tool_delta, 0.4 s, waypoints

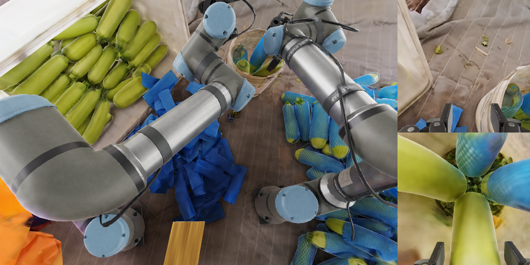R 366 714 573, -6 100 2, 53 1 85, 68. L 108 609 586, 12 79 60, 97 -22 11, 46. Camera 920, 7 94 33, 100 -7 0

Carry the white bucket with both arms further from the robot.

R501510391500505512500 L498511504498500502501
